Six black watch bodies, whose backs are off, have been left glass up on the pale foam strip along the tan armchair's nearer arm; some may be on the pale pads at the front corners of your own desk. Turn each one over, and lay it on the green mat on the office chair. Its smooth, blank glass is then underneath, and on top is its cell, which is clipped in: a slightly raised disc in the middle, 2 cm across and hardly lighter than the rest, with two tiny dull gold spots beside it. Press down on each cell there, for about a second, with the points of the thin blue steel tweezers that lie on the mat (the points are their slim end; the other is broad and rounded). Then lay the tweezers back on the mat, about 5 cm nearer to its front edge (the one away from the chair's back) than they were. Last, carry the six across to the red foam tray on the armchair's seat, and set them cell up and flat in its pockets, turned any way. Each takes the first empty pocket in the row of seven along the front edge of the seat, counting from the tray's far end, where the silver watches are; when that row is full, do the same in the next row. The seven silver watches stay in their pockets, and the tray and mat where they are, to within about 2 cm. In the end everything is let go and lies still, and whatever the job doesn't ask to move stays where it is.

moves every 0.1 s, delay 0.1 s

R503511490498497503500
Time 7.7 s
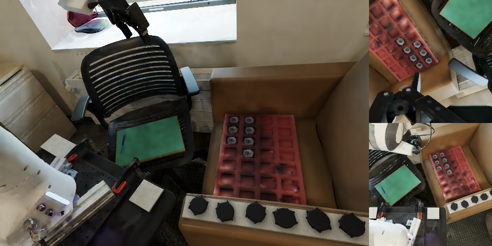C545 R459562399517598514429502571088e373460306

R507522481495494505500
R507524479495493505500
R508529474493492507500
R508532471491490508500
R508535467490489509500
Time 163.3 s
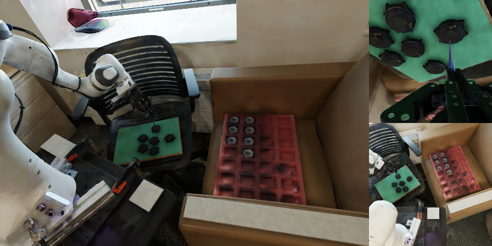C545 R428677443542584467554506584007e348543393

R504503504
R504501504
R504499504
R503498504
R503498504
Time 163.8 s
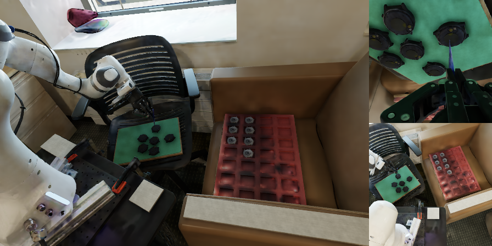C545 R428678443543584467553507584007e348545393

R502498503
R501498501
R499498500
R498498500
R497498500
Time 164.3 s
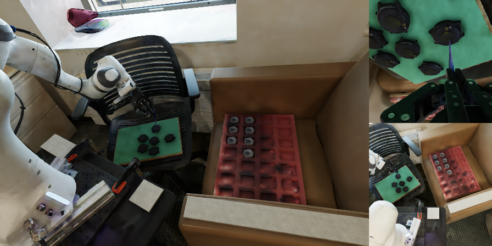C545 R430679444544584468552505585007e349545393

R497497500
R498498499
R499498498
R500499497
R500499497
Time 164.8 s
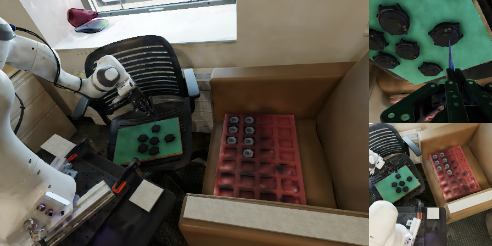C545 R429678445543585468552505585007e349544393

R500499497
R500499497
R500499498
R500499498
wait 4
R500501499
R500503498
R500505498
R501506499
R500507501
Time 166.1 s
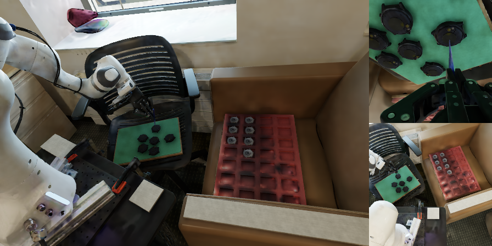C545 R429679443543584468552506585007e349544393

R500508502
R500508503
R500509504e507505503
R501508505e507505503
R502508506
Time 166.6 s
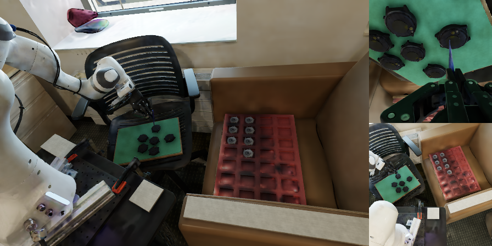C545 R427680442543584467552507585007e349544393

R502507506
R502507506
R502507506
R502507506
R502507506
R502506506
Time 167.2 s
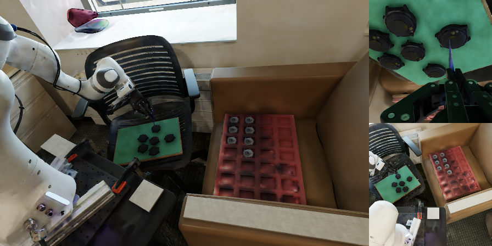C545 R428680442543584467552507585007e350544394

R502506506
R501506506
R500506505
R500506505
R500506505
R500506505
R500506505
R500506505
R500506505
R500506505
R500498502
R500491499
R501483498
R502475497
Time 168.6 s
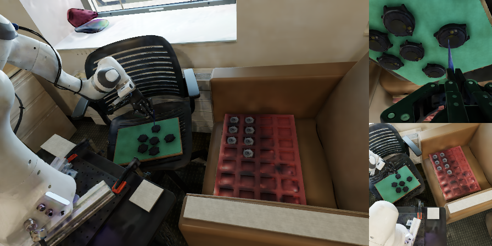C545 R428679443543584468552506585007e351543394

R512474486
R523474475499499498493
R523479474498498498493
R528484468498498498493
R531488467498498499493
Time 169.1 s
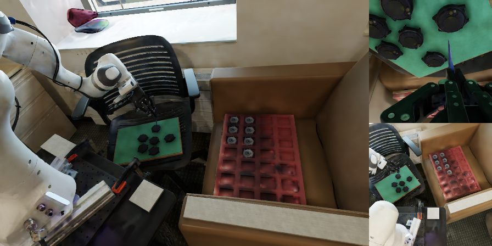C545 R434674439544584468553505584007e351539394

R528489471
R528491472498499500493
R525492475
R522494477499499500493
R518494480
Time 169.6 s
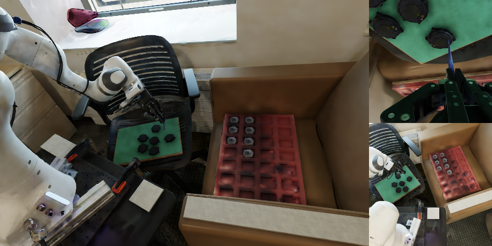C545 R445674429546582466553505585007e353538395

R513497483e506493502
R510499487e505495502
R507498491
R505498494
R503499496
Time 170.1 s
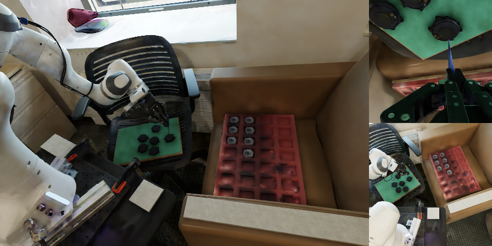C545 R448676425545583466554505584007e356538396

R503499497
R503500497
R504501498
R505502498
R506503499
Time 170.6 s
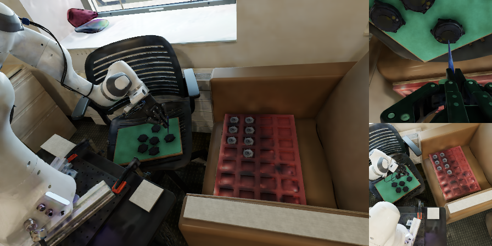C545 R447677425544583466554505584007e356538396

R507501499
R507500500
R508499501
R507499501
R508499501
R508499500
R508499500
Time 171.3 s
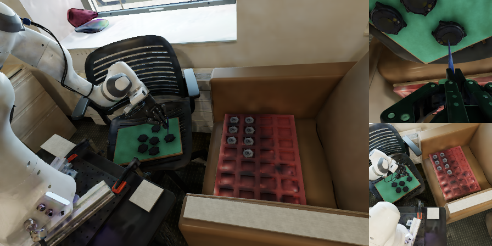C545 R447678424544583467554506584007e357539396

R507499500
R505499501
R502499501
hold
hold
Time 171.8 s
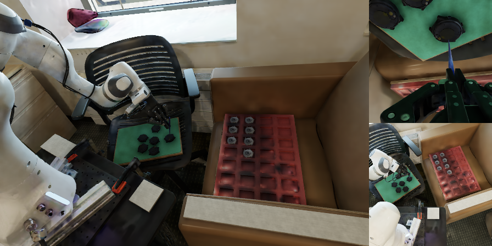C545 R449678424545583467552506585007e357540396

R498499500
R498499500
hold
hold
R500499498
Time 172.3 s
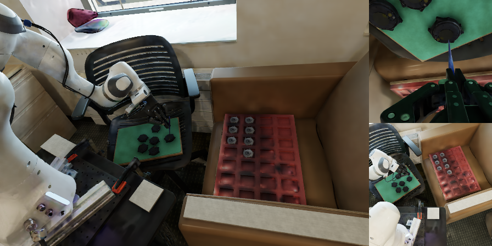C545 R449678425545583467552505585007e357540396

R500499498
R500499498
R500499498
R500499498
R499499498
R498502498
R497505498
R497505498
R497507498
R497508499
R496509501
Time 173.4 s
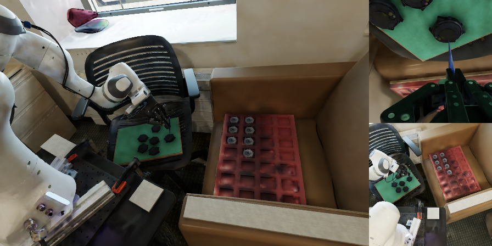C545 R449678424546582467552506585007e356541396

R495510503
R493511505
R493511505
R494510505
R495508504
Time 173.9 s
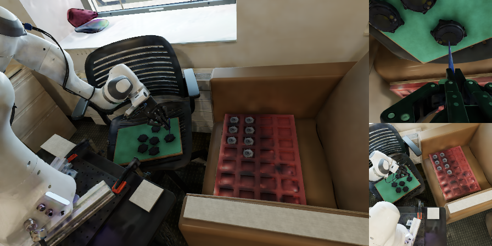C545 R449680424546582467551506586007e356542396

R495508504
R495508504
R495508504
R495507504
R495507504
R495506504
R495506504
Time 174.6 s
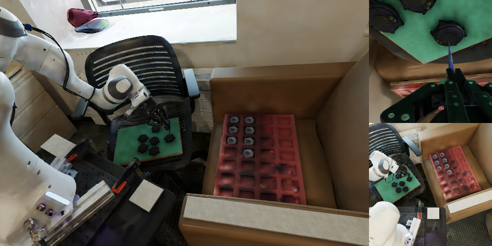C545 R449680424546582466552506585007e356542396

R495506504
R495506504
R495506504
R495506504
R495506504
R495506504
R495506504
R497498501
R500490499
R498482498
R497475497
R487472487500503500493
R476470475500505500493
R466474465499507500493
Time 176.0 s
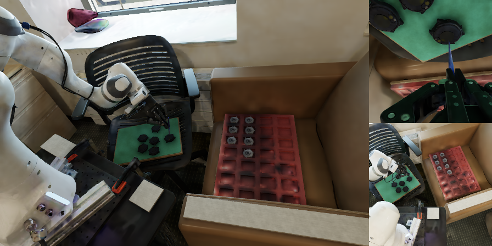C545 R448678424546582466553505585007e354541395

R461478459499508500493
R469482465499507500493
R471486467499507500493
R475489470500507501493
R477490472500507501493
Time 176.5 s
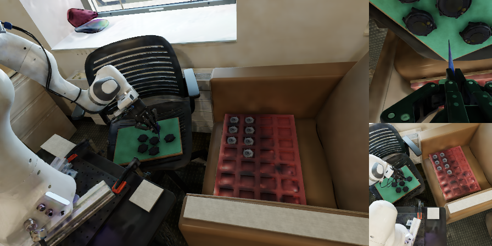C545 R436675414545581462559505581007e345536391

R481490476500506501493
R483491479500505501493
R485493482500504501493
R489493486500503501493
R492494489500503501493
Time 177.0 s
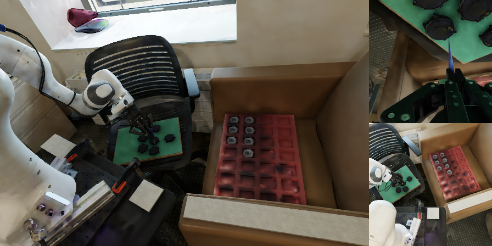C545 R431676409544580460562505578007e342535389

R495496492e505487502
R497496493e506488502
R498497493
R500499494
R501499495
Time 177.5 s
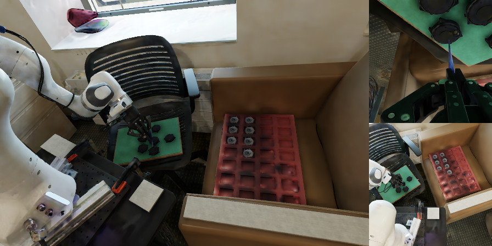C545 R429677408544580460563505577007e342535389

R502500496
R503499497
R504498498
R504498499
R504497500
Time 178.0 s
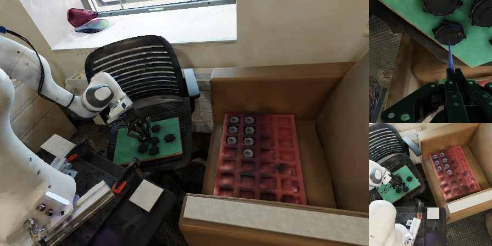C545 R429678407543580459564505577007e342535390

R504497500
R502498501
R499498501
R497498501
R496497501
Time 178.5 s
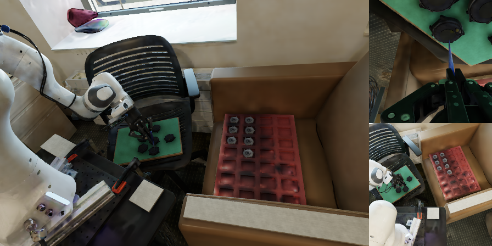C545 R431678407543580459564505577007e344535390

R497497500
R498498498
R500498496
R501499496
R501499497
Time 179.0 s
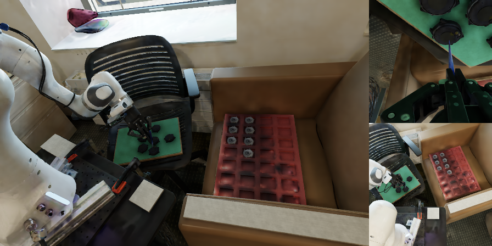C545 R430678407542581459564505577007e344534390

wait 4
R501503501
R501506501
R501507501
R502508501
R503509502
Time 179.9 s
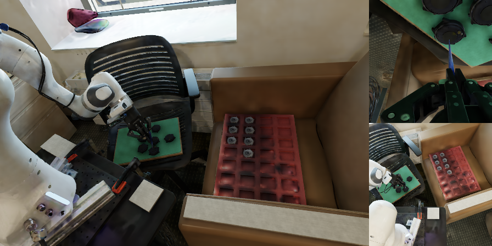C545 R429678407542581459564506577007e344534390

R503510503
R502511504
R502512505
R502513506
R503512505
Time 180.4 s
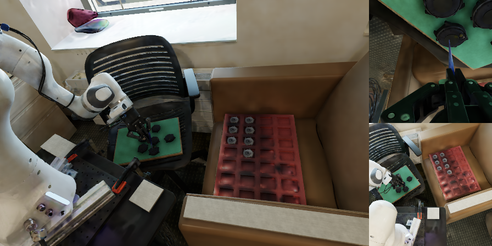C545 R428679406541581459564506577007e344534390

R505511505
R505510504
R505510504
R505510504
R505510504
R505510504
R505509504
